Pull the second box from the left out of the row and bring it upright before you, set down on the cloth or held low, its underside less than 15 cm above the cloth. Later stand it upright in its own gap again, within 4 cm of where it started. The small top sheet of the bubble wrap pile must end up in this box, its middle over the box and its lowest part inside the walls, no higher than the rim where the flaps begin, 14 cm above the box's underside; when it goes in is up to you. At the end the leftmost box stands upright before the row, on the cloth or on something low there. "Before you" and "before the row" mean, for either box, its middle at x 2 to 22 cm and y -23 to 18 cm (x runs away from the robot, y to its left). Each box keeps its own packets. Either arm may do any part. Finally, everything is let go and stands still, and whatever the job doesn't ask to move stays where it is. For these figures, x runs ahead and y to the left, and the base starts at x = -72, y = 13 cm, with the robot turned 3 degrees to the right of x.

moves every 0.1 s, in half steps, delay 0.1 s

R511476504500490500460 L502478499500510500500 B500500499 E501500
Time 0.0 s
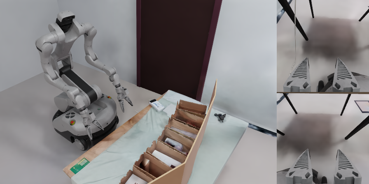C535 R414825559543585470441502420119e322721638 L476828650538587469440498420119e391721731 E500533

R522454506500480503460 L502458499503522500500
R532430506498470504460 L505438504504532499500
R535416504498464504460 L509426506504538499500
R541400502496456505466 L515410506506546498500
R547390503496452505491 L516402505506550498500
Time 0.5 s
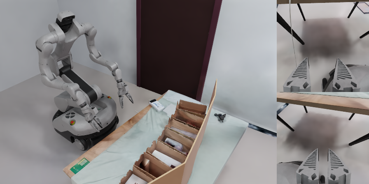C535 R421810563547586482462501408036e319722626 L475815648528588462422498438119e402716741 E500533

R553378501496450505500 L520392507506554495500
R553372498495448506500 L520386507506556495500
R557364493494446505500 L522382509506558495500
R558360487492446506500 L523378508506560495500
R559352466486448505500e568360310 L525376504506560495500
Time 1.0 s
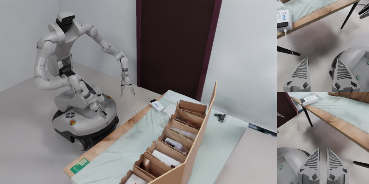C535 R434782573546588508511503401031e322712588 L475788648507590456402499483119e430696754 E500533

R566344458487450502500e578350347 L528374504506560495500
R575342467490450500500 L531378502505558494500
R578344477493452498500 L533380501505554494500
R577350480494456495500 L532386499504550495500
R570364490495456496500 L535390497501546494500e542418476
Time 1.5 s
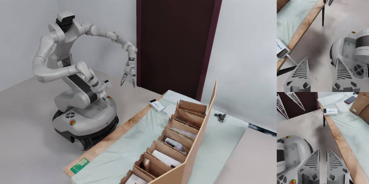C535 R446751573533591524555502416031e340681556 L476761649485592463406498535119e451668753 E500533

R562384499496460498500 L528404494501540494500e538410477
R556396501496466498500 L532406493500534493500
R541422502497474500500e552426496 L534416489497526492500
R531440502497480500500e538432497 L538424487496520491500
R523456498498490497500 L526450488495510494500
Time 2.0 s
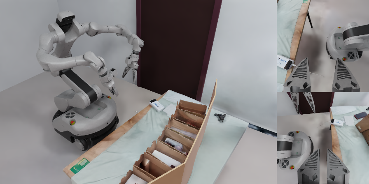C535 R457730574523592531577502436031e355662553 L477744650474593473422497563119e459649747 E500533

R513478500 L522464486495502494500
R500498503 L509488496
L502496499
R498500504
R498500504
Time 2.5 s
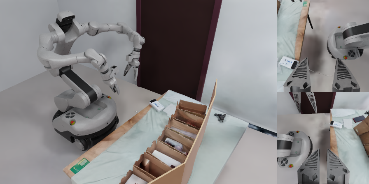C535 R459726573524592530579500438031e358658553 L480739648476593472424500565119e460644746 E500533

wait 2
B505501500
B510502500
B515503500
B518504500
B520505500
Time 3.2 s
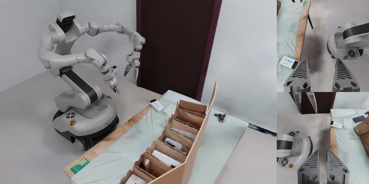C535 R461726573524592531579500438031e359658552 L482739648476593472424500565119e461644745 E500533

B521505500
B521506500
B521506500
B521506500
B521506500
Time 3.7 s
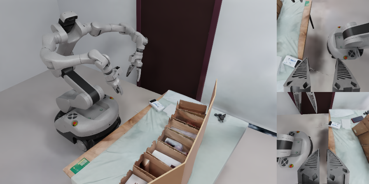C535 R466726570524592531579500438031e364658549 L487739645477593472424500565119e467644743 E500533

B521506500
B521506500
B521506500
B521506500
B521505500
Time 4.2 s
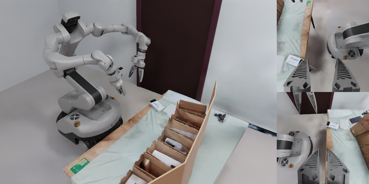C535 R472726568524592531579500438031e370658547 L493739643477593472424500565119e472644740 E500533

B521505500
B521505500
B521506500
B521506500
B521506500
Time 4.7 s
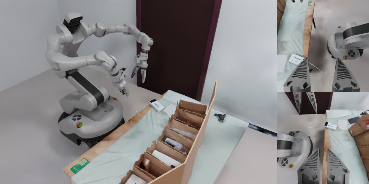C535 R477726565524592531579500438031e375658544 L498739640477593472424500565119e478644738 E500533

B521506500
B521506500
B521506500
B521506500
B521506500
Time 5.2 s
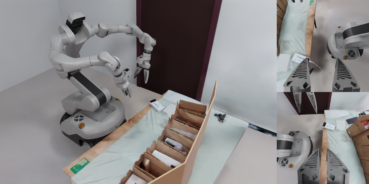C535 R483726563524592531579500438031e381658542 L504739638477593472424500565119e484644735 E500533

B521506500
B521506500
B521506500
B521506500
B521505500
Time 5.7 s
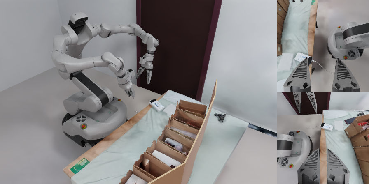C535 R488726560524592531579500438031e387658539 L510739635477593472424500565119e489644733 E500533

B521505500
B521505500
B521506500
B521506500
B521506500
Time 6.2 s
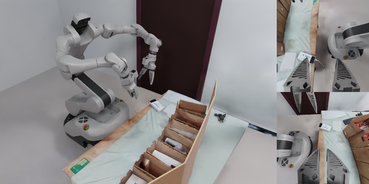C535 R494726558524592531579500438031e392658537 L515739632477593472424500565119e495644730 E500533

B521506500
B521506500
B521506500
B521506500
B521506500
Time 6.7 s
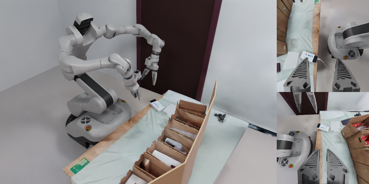C535 R500726555524592531579500438031e398658534 L521739630477593472424500565119e500644728 E500533

B521506500
B521506500
B521506500
B521506500
B521505500
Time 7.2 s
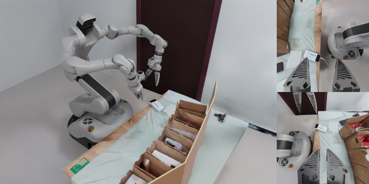C535 R505726553523592531579500438031e404658532 L526739628477593472424500565119e506644725 E500533

B521505500
B521505500
B521506500
B521506500
B521506500
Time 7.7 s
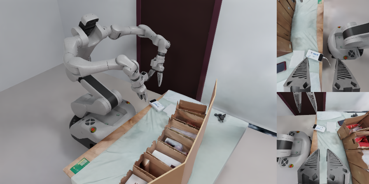C535 R511726550523592531579500438031e409658529 L532739625477593472424500565119e512644723 E500533

B521506500
B521506500
B521506500
B521506500
B521506500
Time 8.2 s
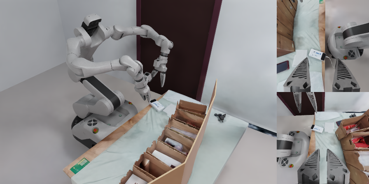C535 R516726548523592531579500438031e415658527 L538739623477593472424500565119e517644720 E500533

B521506500
B521506500
B521506500
B521506500
B521505500
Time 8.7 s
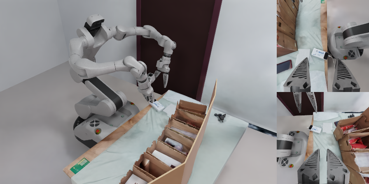C535 R522726545523592531579500438031e420658524 L543739620477593472424500565119e523644718 E500533

B521505500
B521505500
B522506500
B522506500
B522506500
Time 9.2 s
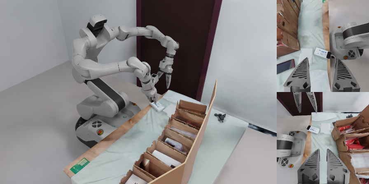C535 R528726543523592531579500438031e426658522 L549739617477593472424500565119e528644715 E500533

B521506500
B521506500
B521506500
B521506500
B521506500
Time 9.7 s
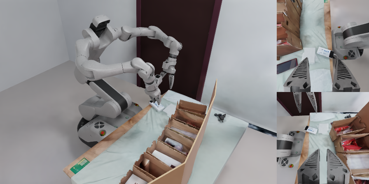C535 R533726540523592531579500438031e432658519 L554739615477593472424500565119e534644713 E500533

B521506500
B521506500
B521506500
B521506500
B521506500
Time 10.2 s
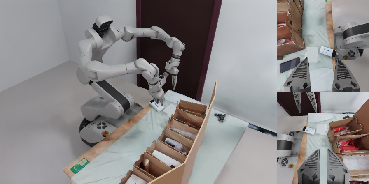C535 R539726538523592531579500438031e437658517 L560739612477593472424500565119e540644710 E500533

B521505500
B521505500
B521505500
B521506500
B521506500
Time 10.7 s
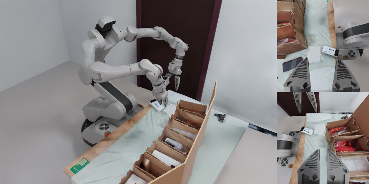C535 R545726535523592531579500438031e443658514 L566739610477593472424500565119e545644708 E500533

B521506500
B521506500
B516505500
B511504500
B507503500
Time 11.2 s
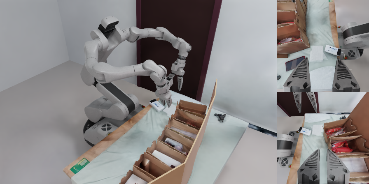C535 R550726533523592531579500438031e448658512 L571739608477593472424500565119e550644705 E500533

hold
hold
hold
hold
hold
R522506503497498502500 L496524495497500502460
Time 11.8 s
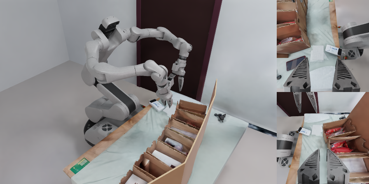C535 R551726532523592531579500438031e451658512 L572739607477593472424500565119e552645705 E500533

R545512507494498505500 L490546490495500506460
R561520512490498507500 L480570487493500510460
R566528515490498507500e582474546 L478582481490500510460
R559536519491496504500e568478544 L474588482490500510464
R557528513493498500500 L473590480491500512487
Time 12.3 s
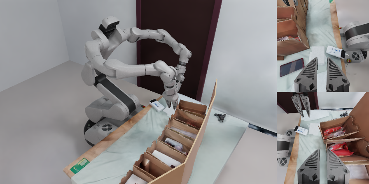C535 R561733534517595526579502439031e463656519 L570753604473590466423501564035e552650703 E500533

R531550514 L473584480494500509500
R512570513 L473576480495500506500
R504578505 L477564482
R504578502e504526512 L481560484e506522475
R503570500e504520512 L484548485e508516477
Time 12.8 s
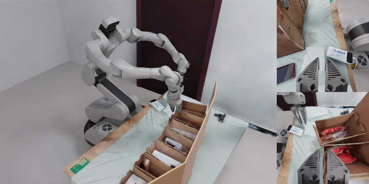C535 R567746536517596524580501439031e470660526 L565772600468587462423499564028e553659699 E500533

R508554501 L496528481
R505544504 L498520487
R501540502 L496520495
R502530499 L497516500
R502522499 L498512501
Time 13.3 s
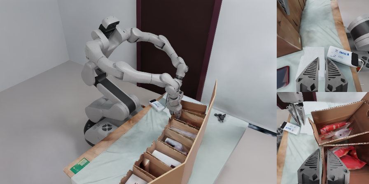C535 R568758537517596524580501439031e471665529 L564778597468587462423499564028e554662695 E500533

R500514497 L498508501
R500508497 L498506501
R502504496 L498504501
R502504496 L498504501
R499504496 L499504498
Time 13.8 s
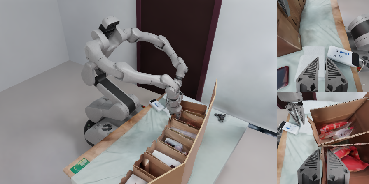C535 R569759537517596524580501439031e472666530 L563779597468587462423500564028e554663695 E500533

R498504497
hold
hold
hold
hold
R500500497498500501468 L501500502500500500472
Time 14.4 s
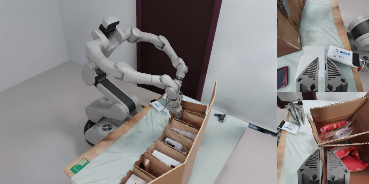C535 R569760537517596524580501440031e471666530 L563780597468587462423500564028e554663695 E500533

R500502497497500500468 L500500503500500500472
R500500500499500498488 L500500503500500500491
R500500500500500500493 L501500502502500499493
R498494501498500497494 L501500502502502499493
R495490504495500494494 L500498500500500500493
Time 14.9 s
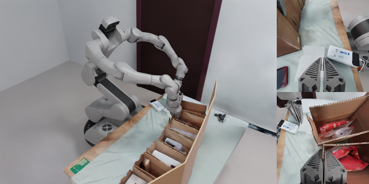C535 R568760536517596522580500440007e471666529 L563780597468587462423500564008e554663695 E500533

R488486507495500494494 L503482498
R487482510497500492494e464482462 L505464496
R481484514498500494494e465484466 L507438492
R472488516 L510422490
R459494526 L515412486
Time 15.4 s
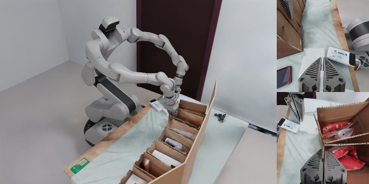C535 R564759539521596519580494440006e463664521 L564772597468587463423499564008e554659696 E500533

R451494531 L516408485
R443494537 L517400482
R440496540 L517394482
R437498547 L507388480498490501493
R437498552 L498386477498480504493e496446518
